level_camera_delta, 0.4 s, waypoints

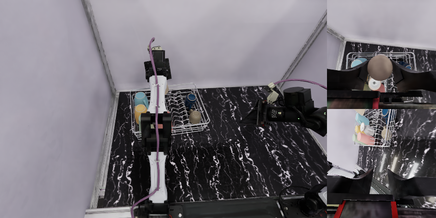R 346 594 427, -64 58 50, 75 60 27, 47. L -26 592 723, -5 53 85, 99 -11 13, 68. Camera 836, 0 77 64, 100 0 0

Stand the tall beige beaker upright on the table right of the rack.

R477456527535505520499 L568463467491532442459
